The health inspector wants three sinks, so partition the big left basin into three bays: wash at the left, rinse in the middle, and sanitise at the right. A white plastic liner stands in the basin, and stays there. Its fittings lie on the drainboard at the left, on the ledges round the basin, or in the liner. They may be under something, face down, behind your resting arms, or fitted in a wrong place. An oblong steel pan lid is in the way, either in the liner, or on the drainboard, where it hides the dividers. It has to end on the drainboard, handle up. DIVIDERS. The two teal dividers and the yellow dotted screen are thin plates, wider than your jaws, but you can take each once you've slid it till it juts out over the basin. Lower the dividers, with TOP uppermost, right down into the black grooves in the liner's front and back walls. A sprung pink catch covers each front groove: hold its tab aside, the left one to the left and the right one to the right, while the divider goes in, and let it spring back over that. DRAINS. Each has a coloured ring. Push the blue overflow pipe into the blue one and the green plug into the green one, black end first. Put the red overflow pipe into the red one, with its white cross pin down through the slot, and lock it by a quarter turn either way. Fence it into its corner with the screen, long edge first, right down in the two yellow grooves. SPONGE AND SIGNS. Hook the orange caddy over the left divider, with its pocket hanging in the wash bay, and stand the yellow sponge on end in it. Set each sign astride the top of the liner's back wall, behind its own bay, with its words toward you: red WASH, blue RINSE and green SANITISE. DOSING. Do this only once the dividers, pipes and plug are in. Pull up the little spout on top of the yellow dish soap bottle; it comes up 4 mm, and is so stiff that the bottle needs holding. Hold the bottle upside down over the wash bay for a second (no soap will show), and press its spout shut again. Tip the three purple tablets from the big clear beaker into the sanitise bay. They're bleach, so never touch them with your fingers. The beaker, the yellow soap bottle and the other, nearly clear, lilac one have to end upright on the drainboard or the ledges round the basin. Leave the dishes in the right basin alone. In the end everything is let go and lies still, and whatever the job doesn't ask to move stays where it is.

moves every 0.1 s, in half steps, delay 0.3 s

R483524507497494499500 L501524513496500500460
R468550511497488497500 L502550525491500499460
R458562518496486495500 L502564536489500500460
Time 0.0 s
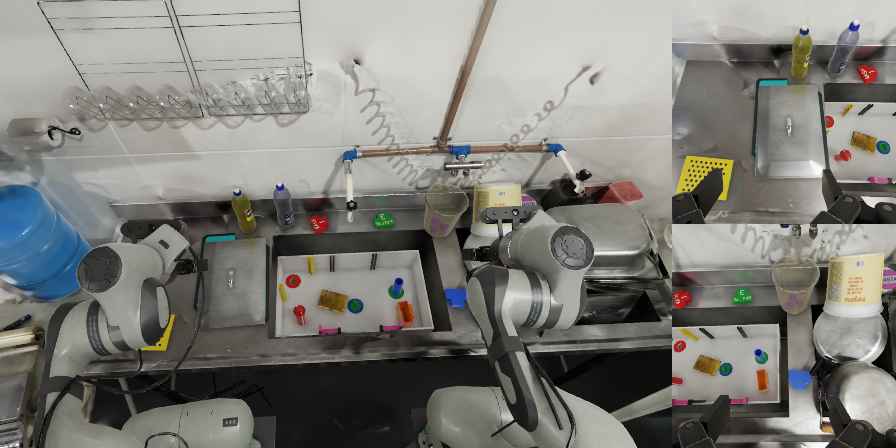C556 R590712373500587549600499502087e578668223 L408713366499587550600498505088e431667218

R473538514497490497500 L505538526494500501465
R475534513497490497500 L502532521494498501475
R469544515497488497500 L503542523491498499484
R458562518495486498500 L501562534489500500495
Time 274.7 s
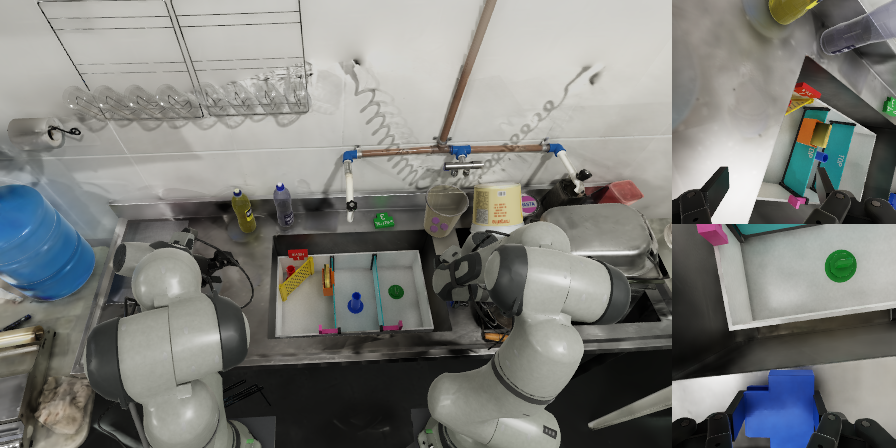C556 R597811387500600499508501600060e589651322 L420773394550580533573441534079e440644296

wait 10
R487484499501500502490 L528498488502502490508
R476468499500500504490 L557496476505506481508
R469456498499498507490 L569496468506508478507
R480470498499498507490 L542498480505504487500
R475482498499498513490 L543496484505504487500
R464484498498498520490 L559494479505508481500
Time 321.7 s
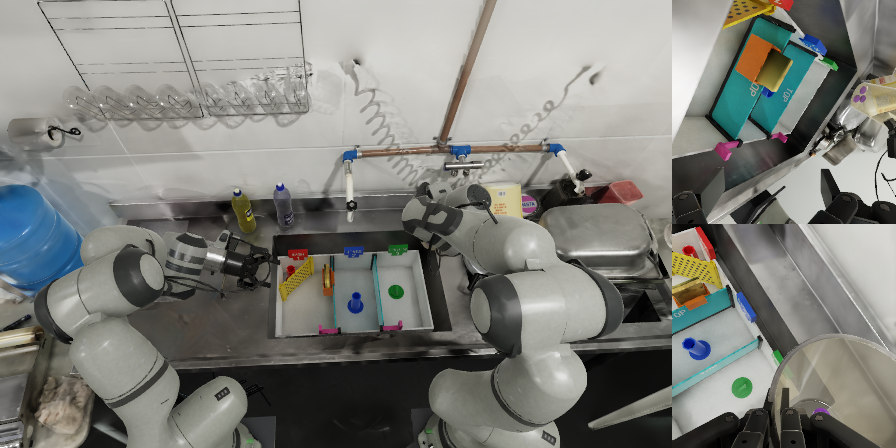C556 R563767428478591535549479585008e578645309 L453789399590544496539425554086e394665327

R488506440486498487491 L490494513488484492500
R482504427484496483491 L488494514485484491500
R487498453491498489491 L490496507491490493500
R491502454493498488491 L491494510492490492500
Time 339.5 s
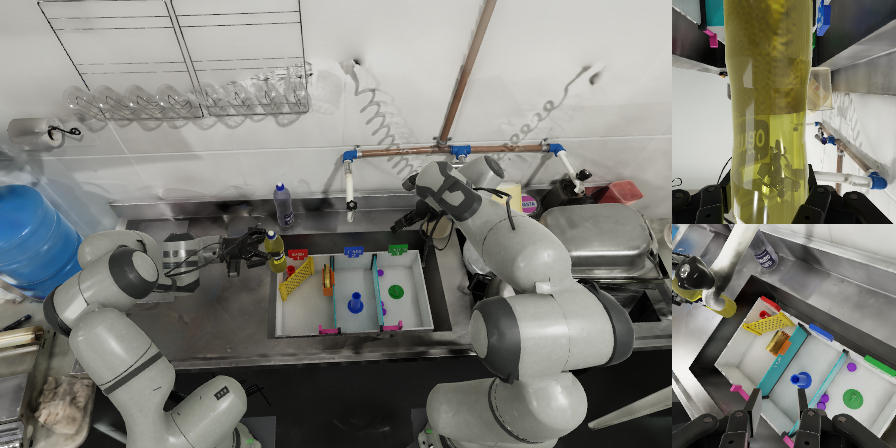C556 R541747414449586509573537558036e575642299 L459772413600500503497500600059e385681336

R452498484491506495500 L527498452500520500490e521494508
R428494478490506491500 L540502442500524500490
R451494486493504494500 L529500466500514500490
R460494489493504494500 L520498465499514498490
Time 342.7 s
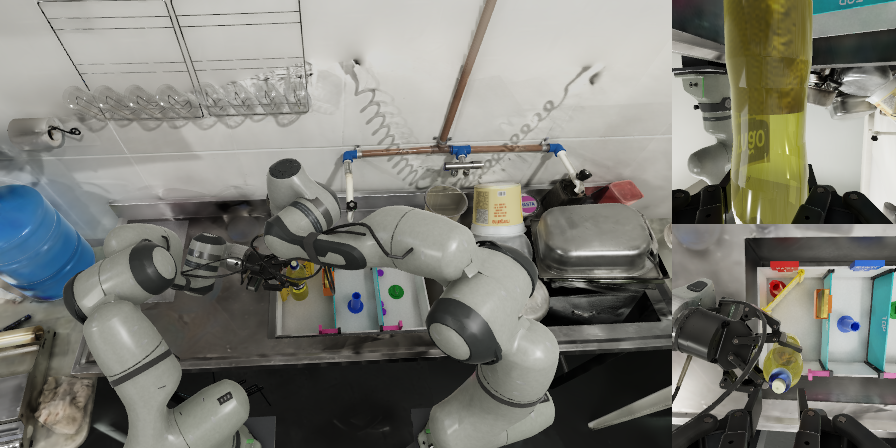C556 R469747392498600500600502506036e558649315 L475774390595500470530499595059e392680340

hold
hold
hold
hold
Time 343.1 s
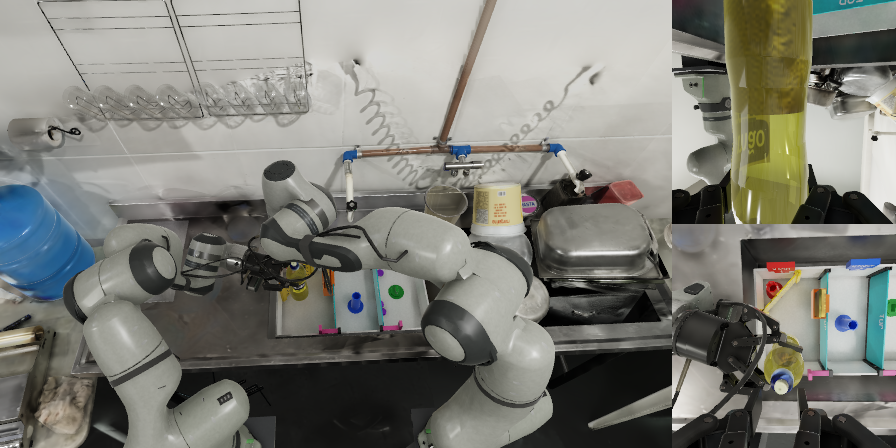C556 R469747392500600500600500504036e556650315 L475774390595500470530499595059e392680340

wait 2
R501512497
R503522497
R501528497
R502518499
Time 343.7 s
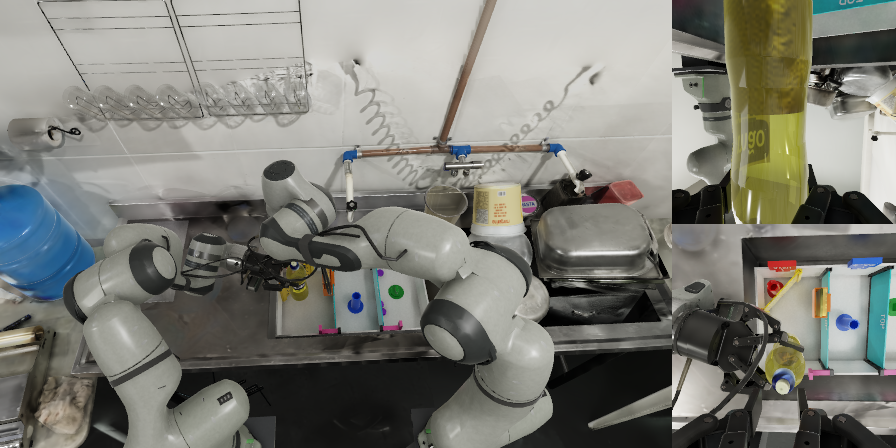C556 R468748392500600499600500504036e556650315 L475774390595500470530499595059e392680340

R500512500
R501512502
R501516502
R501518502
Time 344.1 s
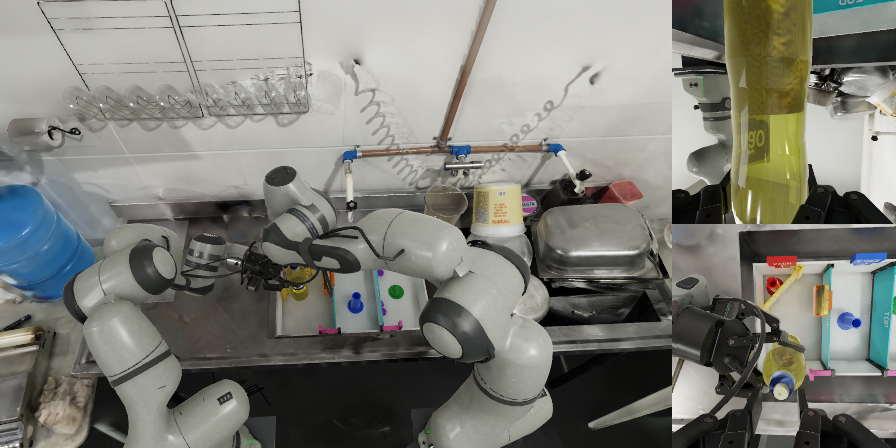C556 R469752391500600499600500504036e556650316 L475774390595500470530499595059e392680340

R501514502
R500508500
R503502501
hold
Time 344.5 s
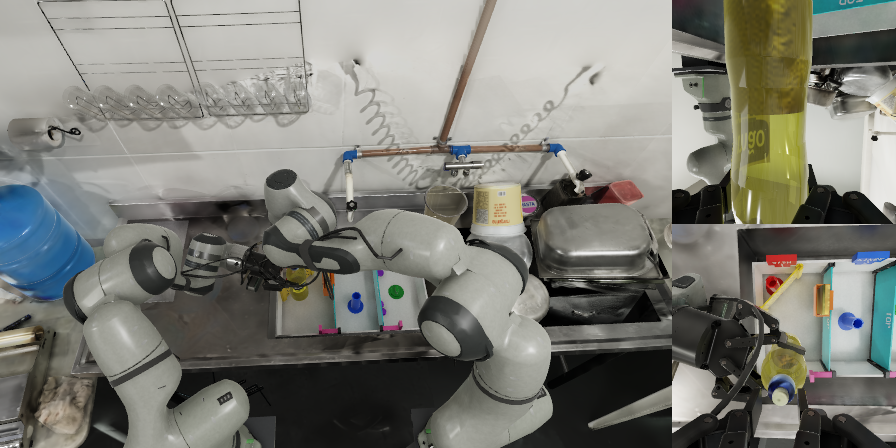C556 R469755391500600499600500504036e555651317 L475774390595500470530499595059e392680340

hold
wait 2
R502500499502500499464
R500500500502500499464
R500500500500500500467
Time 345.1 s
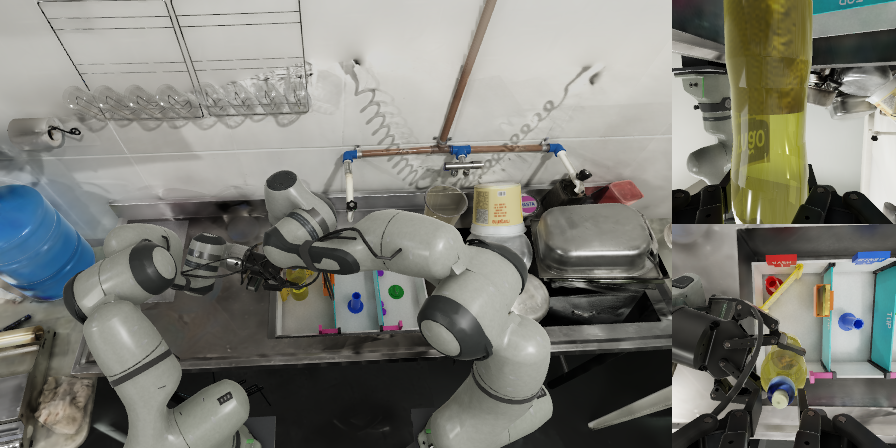C556 R469755391500600499600500504036e555651317 L475774390595500470530499595059e392680340

R500500500500500500477
R500500500500500500484
R500500500500500500484
R500500500500500500484
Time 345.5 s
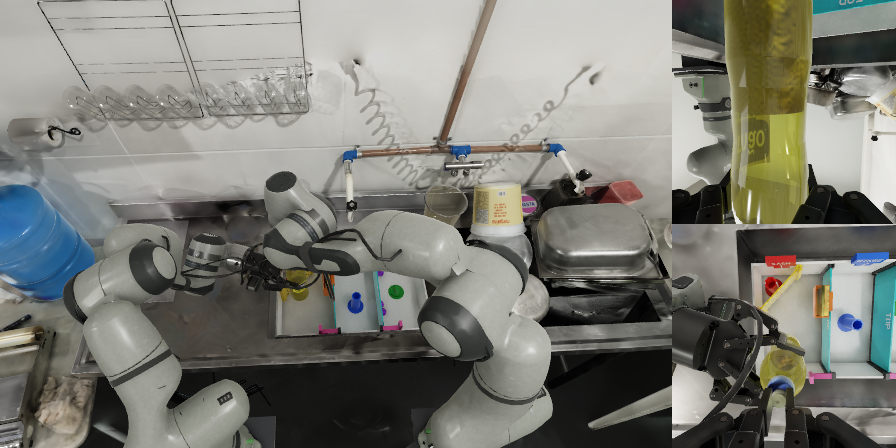C556 R469755391500600500600500504015e555651316 L475774390595500470530499595059e393680340

hold
R500494500
R500490500
R500484500
R500482500
R500484500 L500506500
R500488500 L498506501
R500492500 L498506501
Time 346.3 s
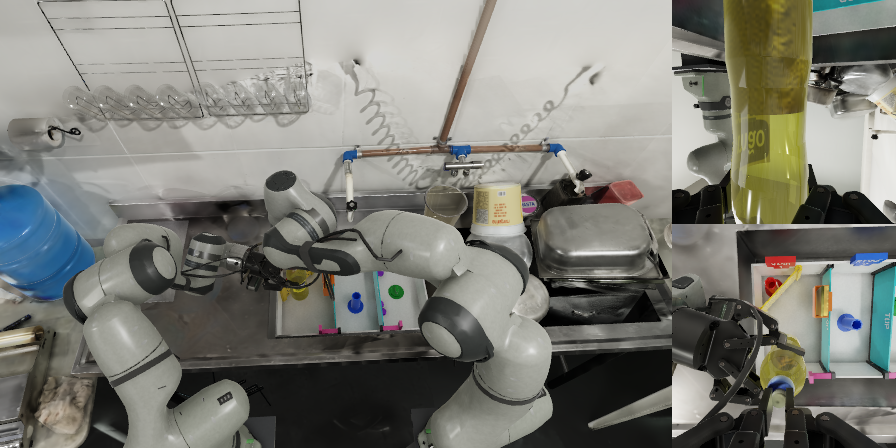C556 R469754391500600500600500504015e555650316 L475774390595499470530499595059e393680340

R498492501 L498506501
R498492501 L498506501
R498492501 L498506501
R498494501 L498506501
R498496501 L498508501
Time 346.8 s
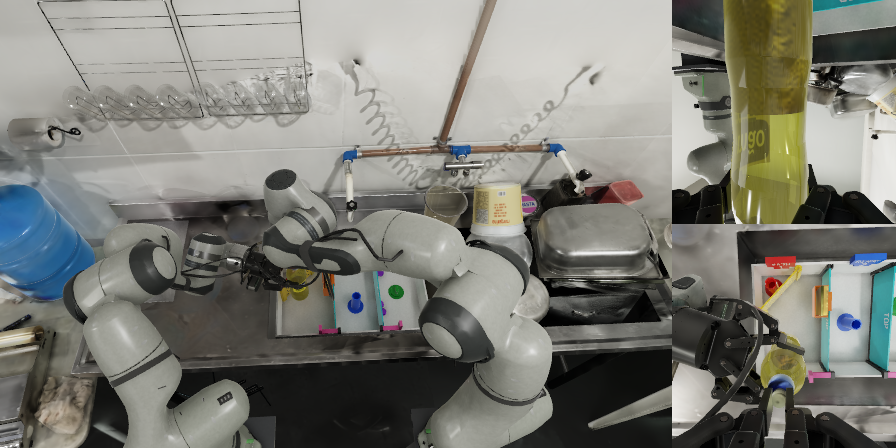C556 R469753391500600500600500504015e556650316 L475773390595499470530499595059e393680340

L500510500
L500510500
L500510500
L500510500
L500512500
R500498500500500500516 L500512500
R500498500500500500516 L500512500
R500498500500500500516 L500512500
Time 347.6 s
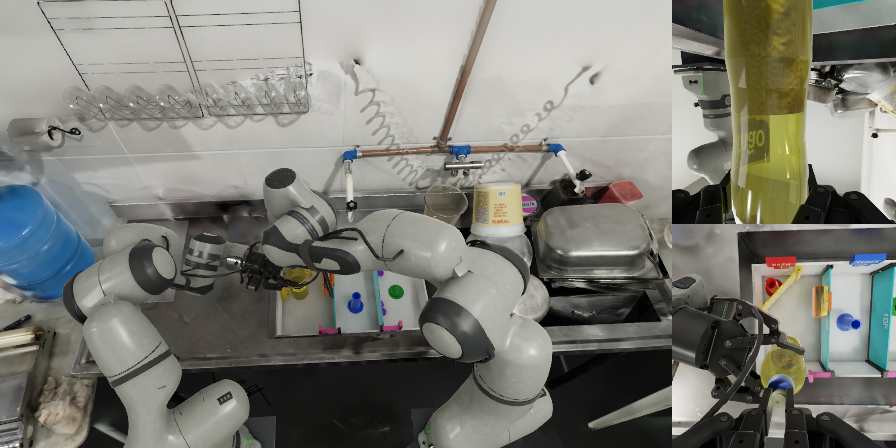C556 R469753391500600500600500504015e556650316 L475773390595499470530499595059e393680340

R505514496497500499509 L502492499
R502522499 L501490502
R501510502 L499494503
hold
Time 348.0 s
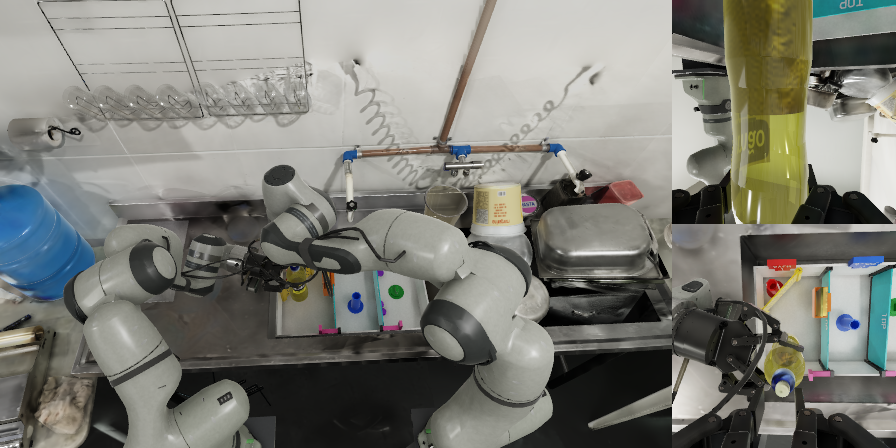C556 R469751391500600500600500504031e556650315 L475775389595500470530499595059e392681340

hold
hold
hold
hold
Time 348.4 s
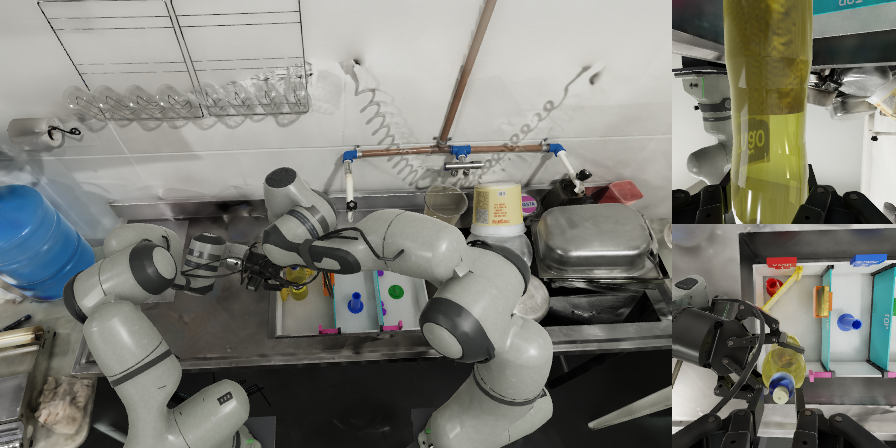C556 R469753391500600499600500504031e556650315 L475774390595500470530499595059e393680340

R500470500
R500440500
R502444499
R501450497 L500500500538500488490
R498450501 L500500500577500476490
R498450501 L499504498556500483490
R501450497 L498504496550500485490
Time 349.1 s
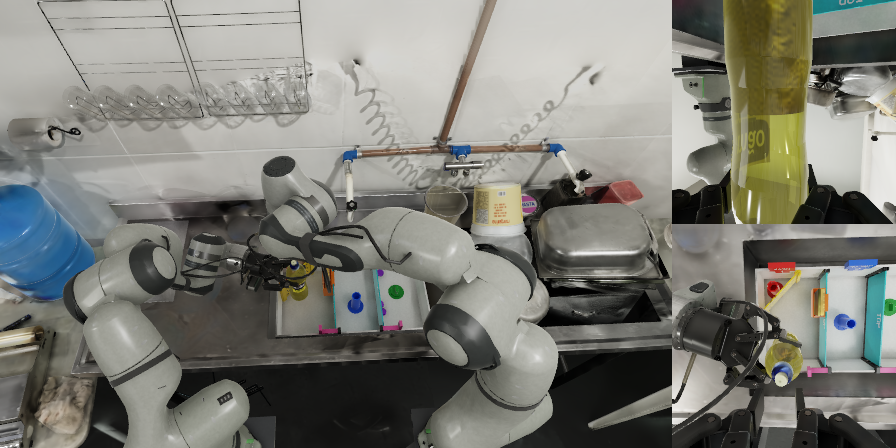C556 R469742391500600500600500504031e557648312 L475774390595499470530486595059e392681340

R499464498 L501502497560500483490
R500456500 L502502499554500484490
R502466499 L500504496535500490490
R502488499 L501504497556500483490
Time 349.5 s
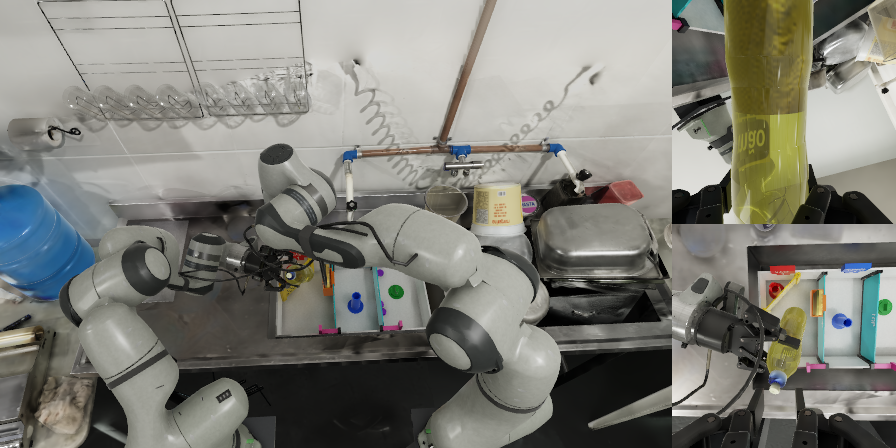C556 R469733391500600500600500504031e557648311 L475774390595499470525446581059e389682339

L501502497589500473490
L501500497596500470490
L498506496596500470490
L501504497596500470490e481506491
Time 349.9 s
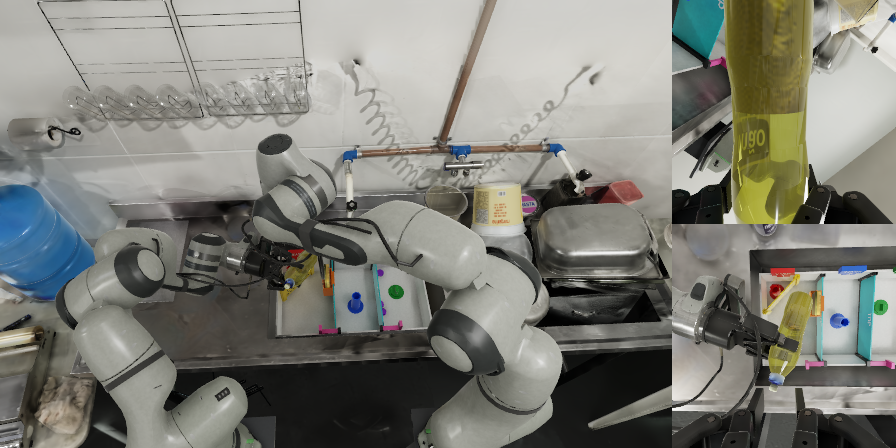C556 R469728391500600500600500504031e558648311 L475774390595500470512409541059e386683338

L501502497597500472490e483504490
L503502497599500471490
L500502496596498470490
L498504496595498468490
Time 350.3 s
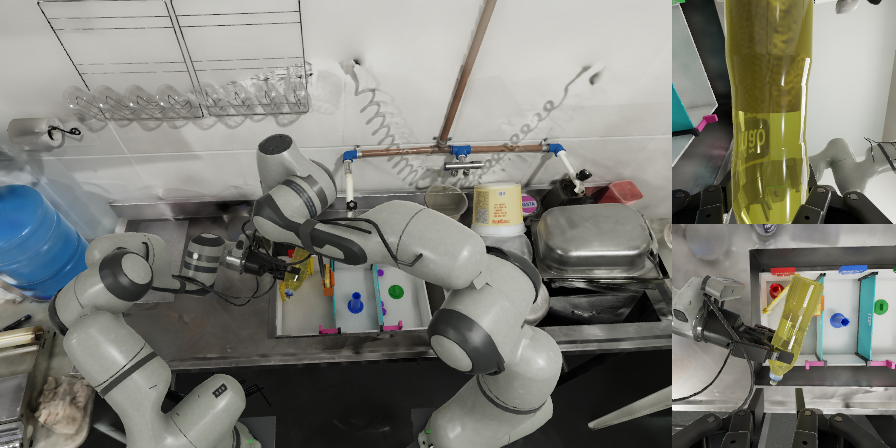C556 R469728391500600499600500504031e558648311 L475774390595500470489406468059e381685335

L500506496596500470490
L503502497597500472490
L504502498596500470490
L501514497554500484490
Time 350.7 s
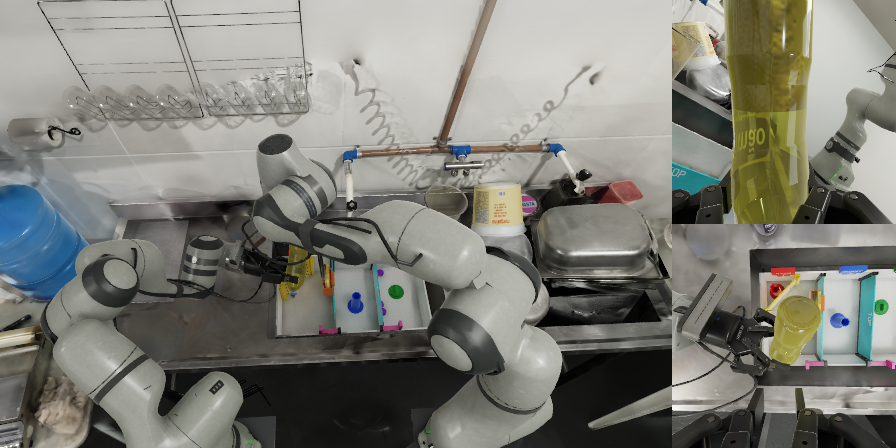C556 R469728391500600499600500504031e558648311 L475774390595499470474449418059e375688333

L501524497510500498490e499516507
L504524498
L504518500
L500514500
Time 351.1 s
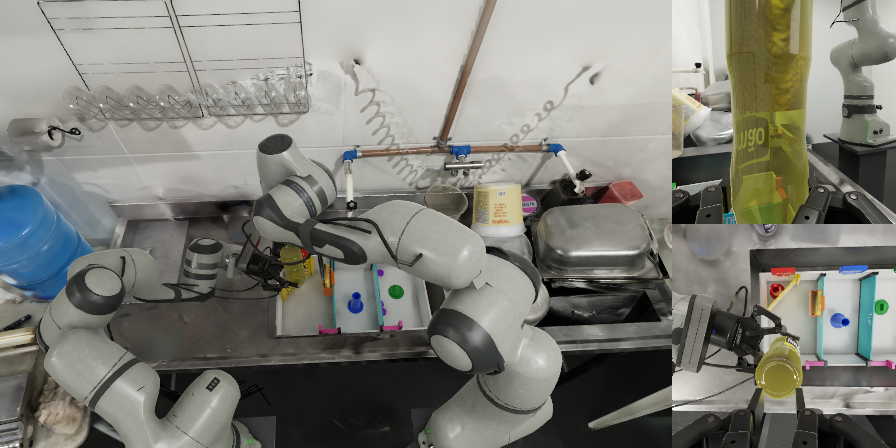C556 R469728391500600499600500504031e558648311 L474776390596499470470500404059e370693330

L498514501
L502514499
L502518499
L502516499
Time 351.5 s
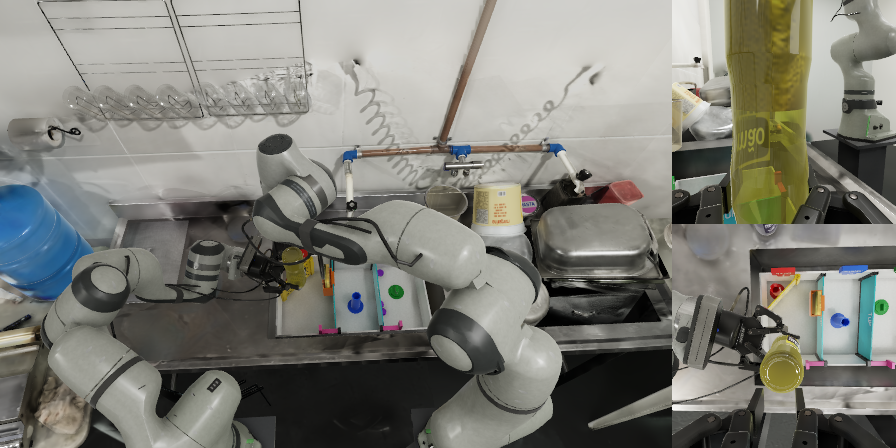C556 R469728391500600499600500504031e558648311 L475779390595500470470500405059e371694332

L502508499
hold
hold
hold
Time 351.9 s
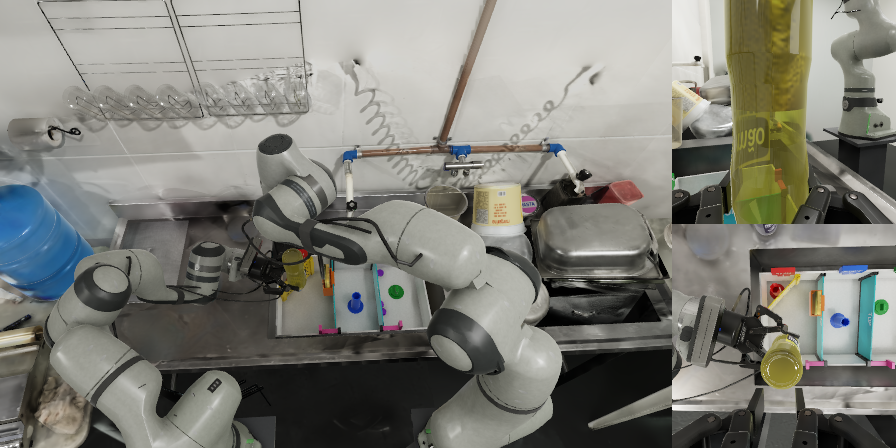C556 R469728391500600499600500504031e558648311 L475781390595500470470500405059e370696333

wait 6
R500500500500500500468 L500492500
R500500500500500500468 L500482500
R500500500500500500471 L500464500
R500500500500500500481 L498454501
R500500500500500500490 L498470501457498512490
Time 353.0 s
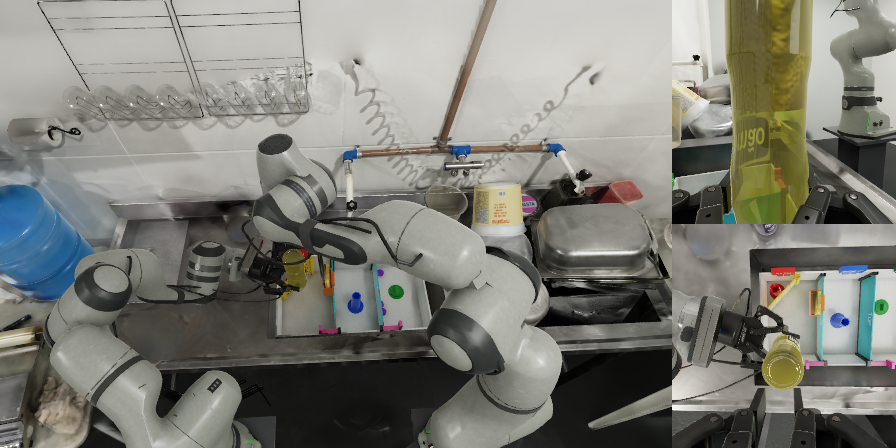C556 R469728391500600499600500504024e558648311 L475781390595501470470500405059e371695332

L500490500413498526490
L503500501404500530490
L504498505404502530490
L500496504403500528490
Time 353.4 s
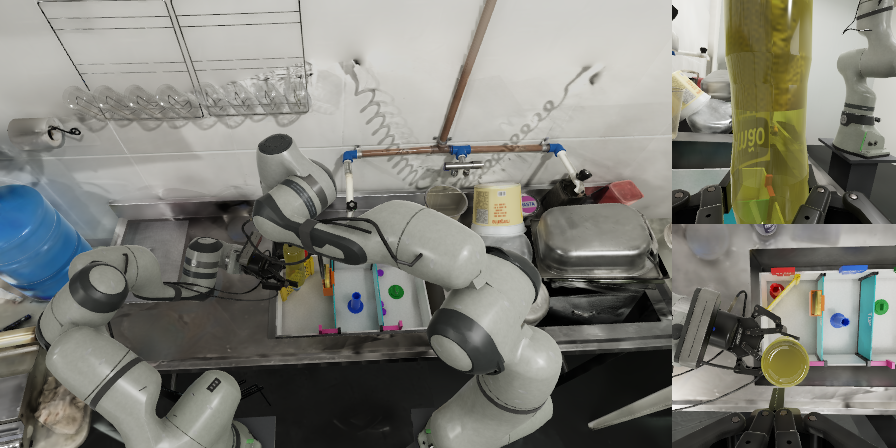C556 R469728391500600499600500504000e558648311 L474775389596500471473466410059e374689332

L496498502403500528490
L498498501404500530490
L500496504404500530490
L502496506404500530490
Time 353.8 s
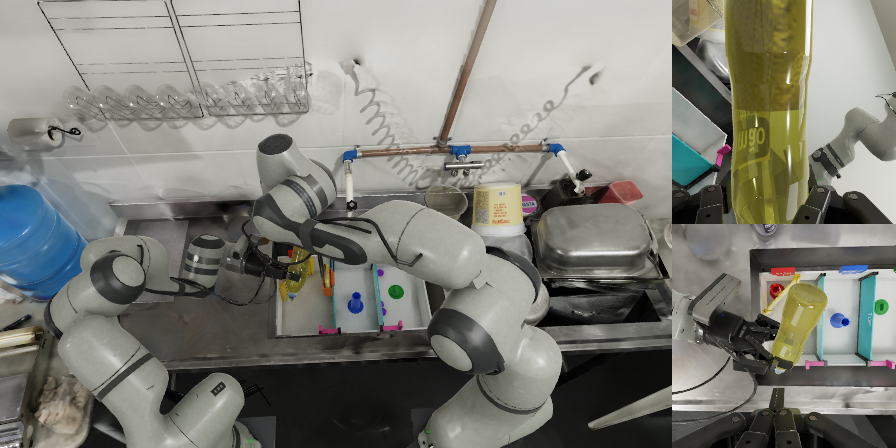C556 R469728391500600499600500504000e558648311 L475775389596500470487409459059e381684335

L499498503405500527490
L499498503405500527490
L499498503404500530490e536490513
R499528494 L499498503412500529490e536488513
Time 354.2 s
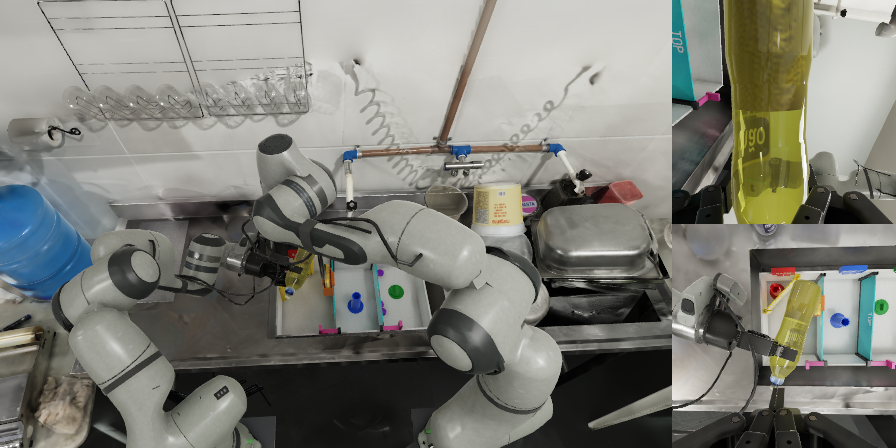C556 R469728391500600499600500504000e558648311 L475775389595500470508403523059e386682337

R501552491 L502496504429502522490
R499560492 L501496502442500516490
R499530498 L497500503469500509490
R501516497 L497498503475500506490
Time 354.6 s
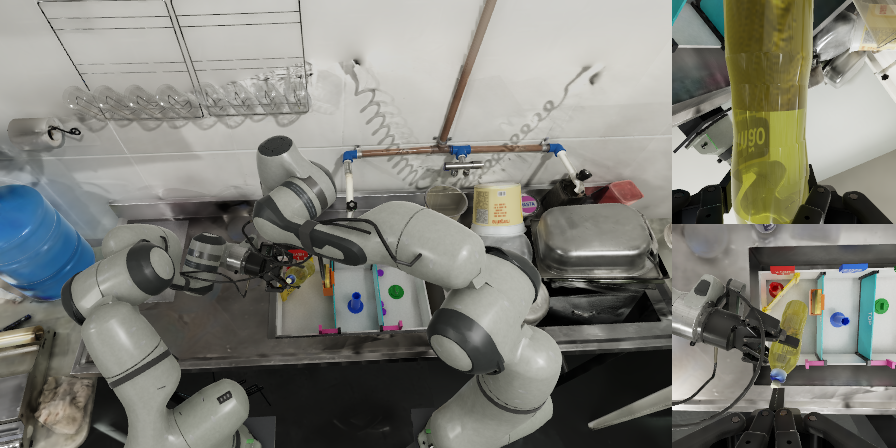C556 R469731390500600499600500505000e558648311 L475775389595501470525443579059e392680339

R502522495 L501496502469500509490
R502530495 L500498500471500508490
R501524497 L500498500475500508490
R499514498 L500498500481500506490
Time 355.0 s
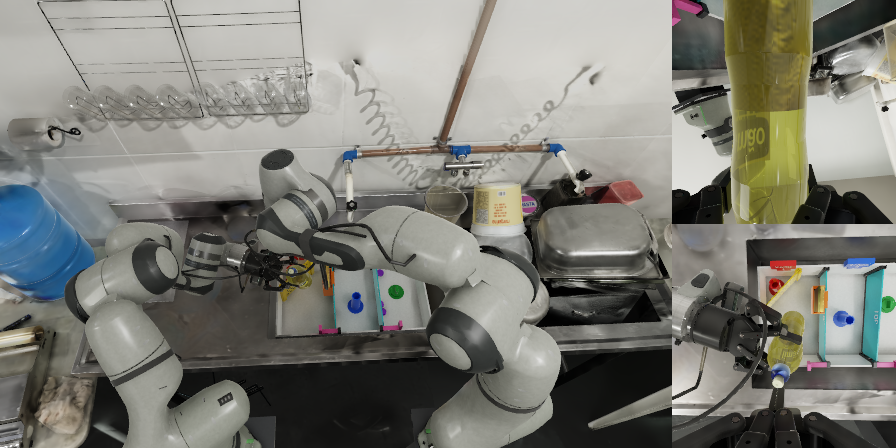C556 R469738389500600499600500505000e557648311 L475775390595500470529470591059e394680340

R499514498 L501498502483500505490
R499516498 L500498500482500503490
R500516500 L500498500484500503490
R500514500 L498498501484500504490
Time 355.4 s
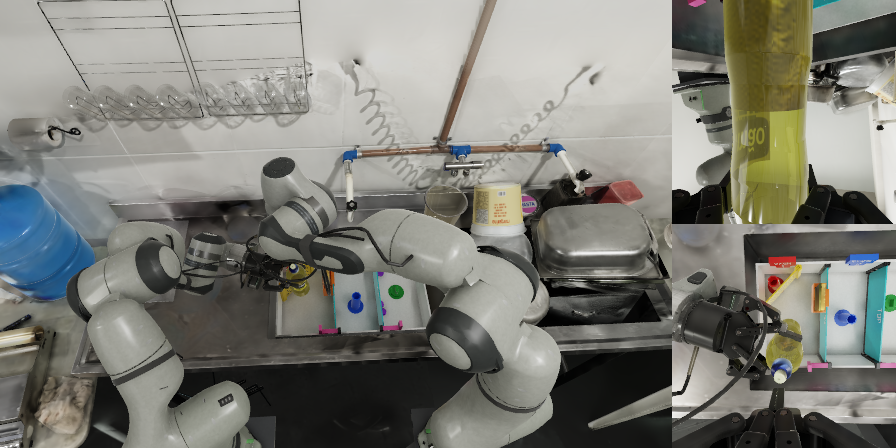C556 R469743388500600499600500505000e557648312 L475775390595501470530488595059e395679341

R500508500 L501500502490500502490
R500504500
hold
hold
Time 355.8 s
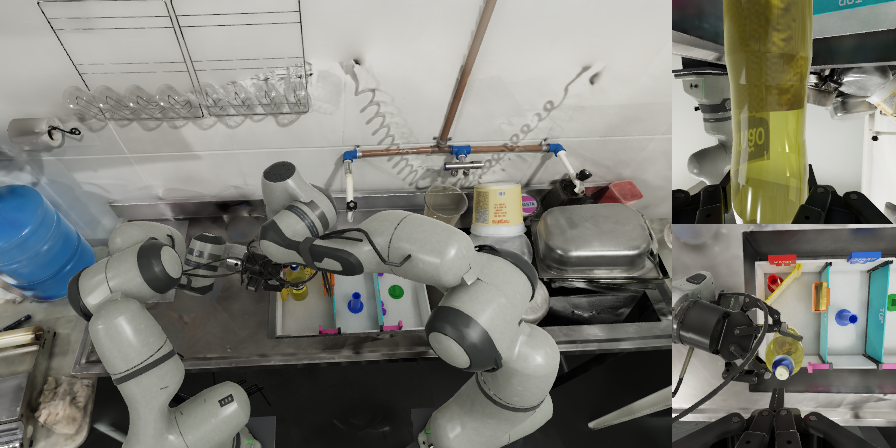C556 R469745388500600499600500505000e557648312 L475775389595500470530499595059e395679341

hold
hold
hold
hold
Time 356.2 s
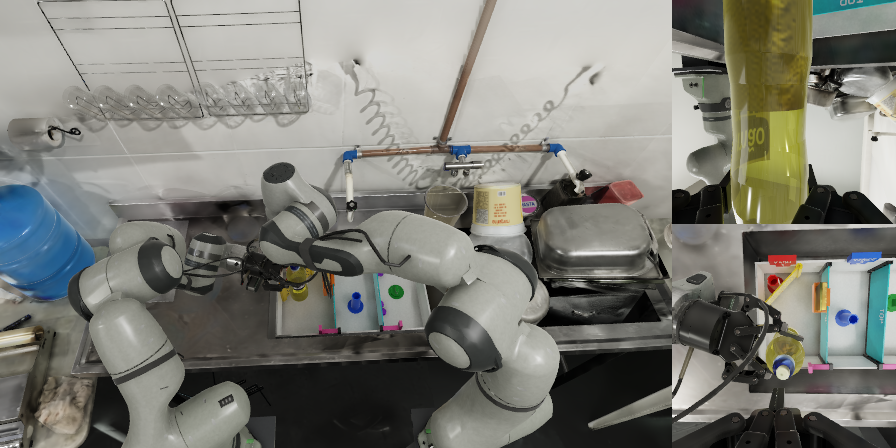C556 R469746388500600499600500505000e557648312 L475774389595500470530500595059e396679341

hold
R501516508
R502528514
R498534516
R497526512
R499516507
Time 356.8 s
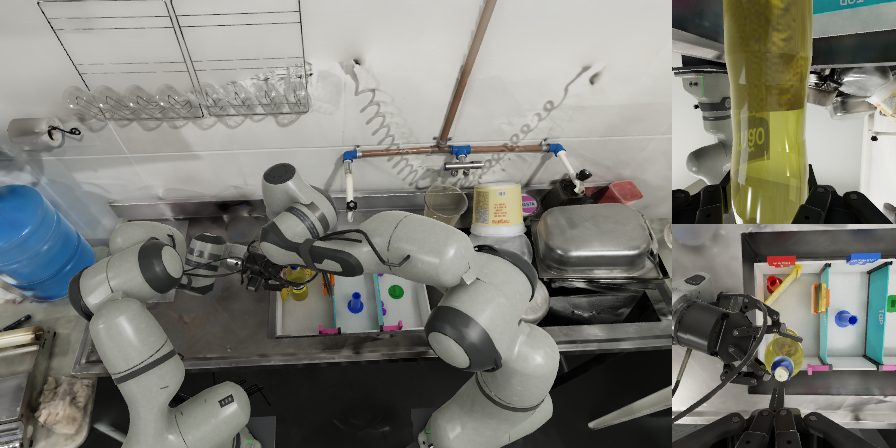C556 R469747389500600500600500504000e557648312 L475774390595500470530500595059e396680341

R500510504
R499510503
R498510501
R498512501
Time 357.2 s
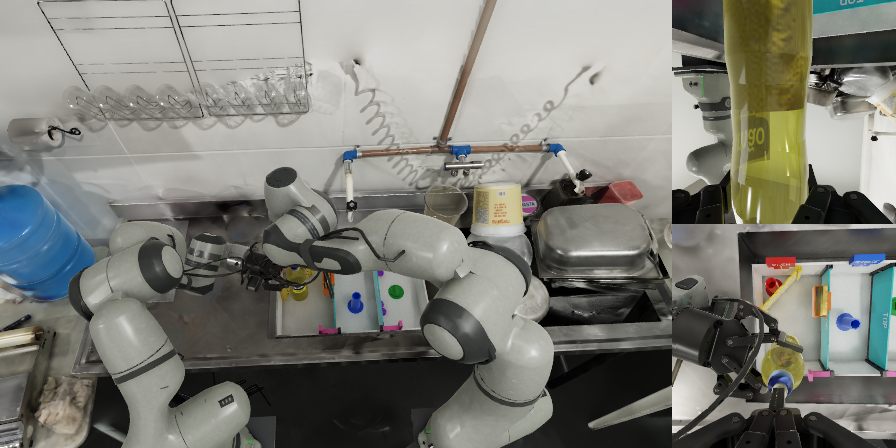C556 R469752391500600499600500504000e556650315 L475774390595500470530500595059e396680341

R498514501
R498514501
R498518501
R498516501 L500494500
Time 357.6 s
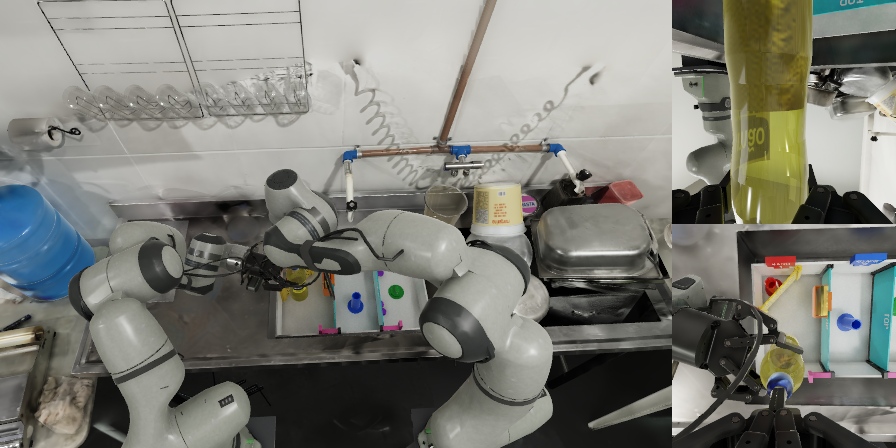C556 R469754391500600500600500504000e556650316 L475775390595500470530500595059e396680341

R497512499 L500494500
R497508499 L499494498
R499508498 L501494497
R499508498 L499494498
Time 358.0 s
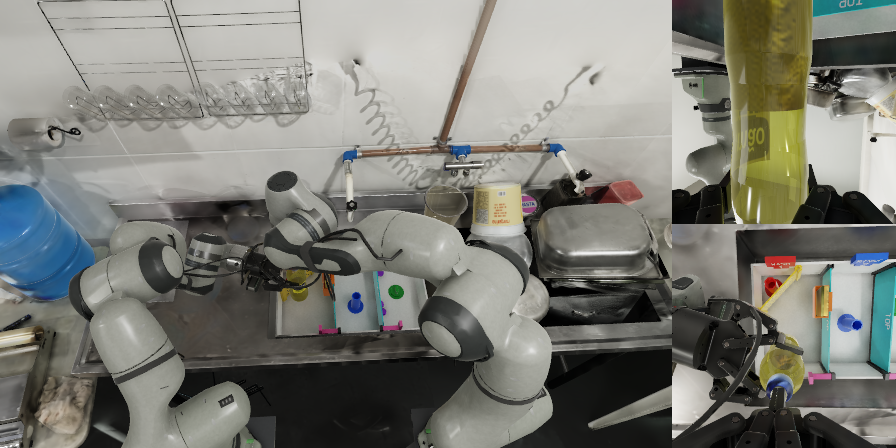C556 R469755391500600500600500504000e556650316 L475775390596500470530500596059e396680341

R499508498 L501496497
R500510500
R500510500
R498510501
R498510501
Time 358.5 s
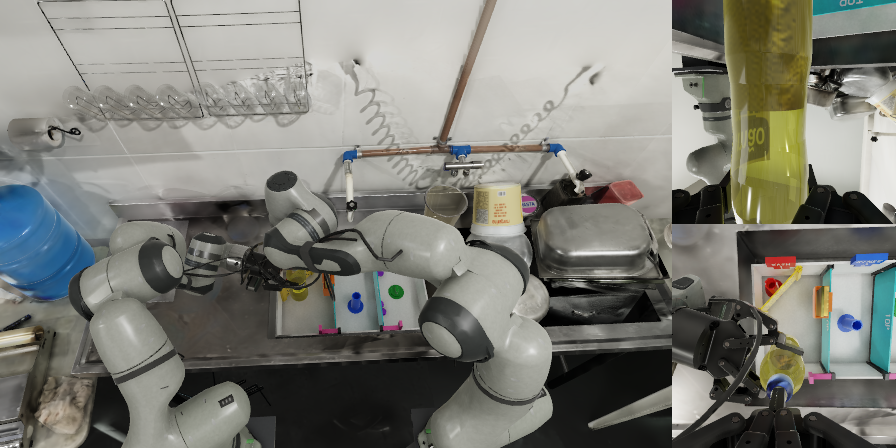C556 R469755391500600500600500504000e556650316 L475775390595500470530500595059e396680341

R500510500
R500512500
R500512500
R500482500
R500452500
R500450500 L499506503
R504456498504500500500 L474514526500496504490
R506466499509500501500 L456504545501496502490
R511456500511500500500 L444494557501494502490
R507470497 L468498531
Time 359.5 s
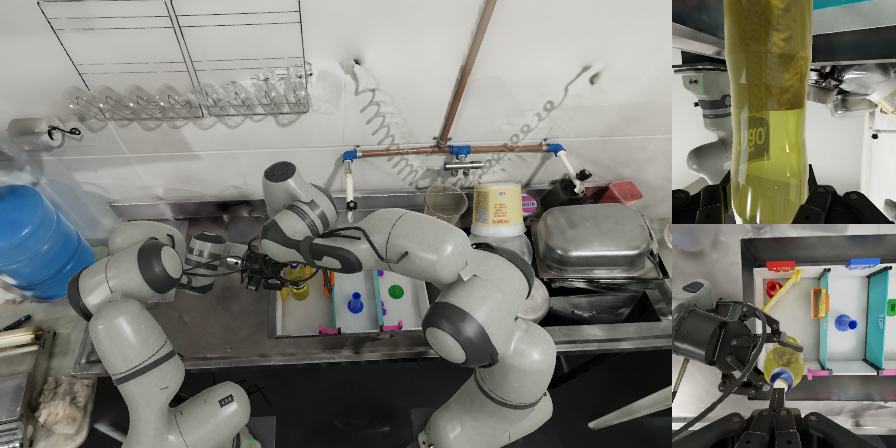C556 R469746391500600501600500504000e557648312 L474774391596499471529500596059e395680341

R513488499511500500500 L475502528
R516496502518500501500 L465500541500498500490
R522486500522500501500 L446496558500494500490
R514488496513500501500 L463498531
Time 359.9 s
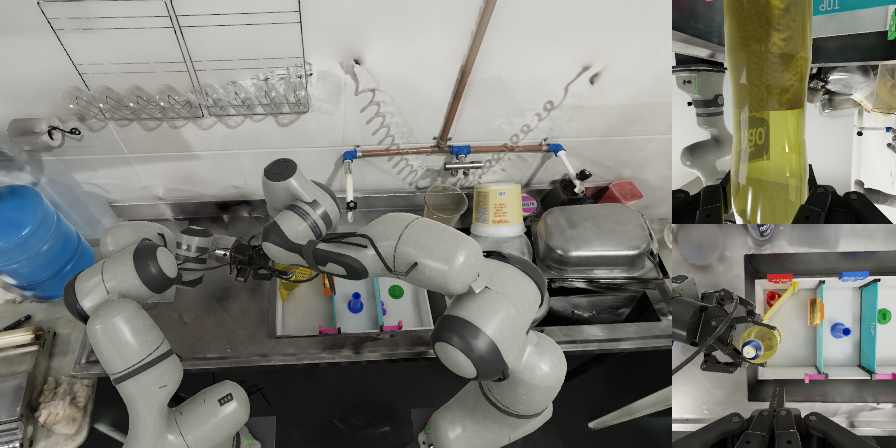C556 R471739391500600507600500504000e559646307 L466772398597500474526500597059e392682341

R512494502513500501500 L470500528
R512494503518500501500 L468500542501498502490
R522486500522500501500 L448496557501494502490
R516490496513500501500 L465502530
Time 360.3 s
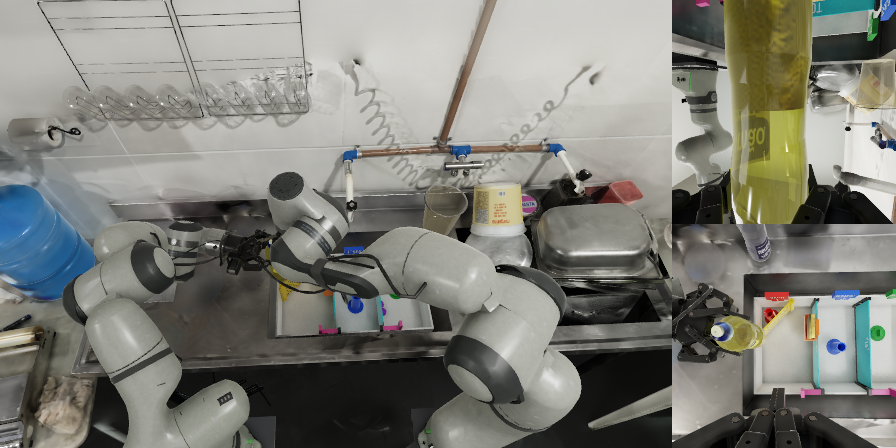C556 R474737392499598521600500505000e562643298 L458770407597499477523500597059e389686342

R504500498 L471500530
R497504503 L466500543499498503490
R497500503 L446496558501494502490
L463500531
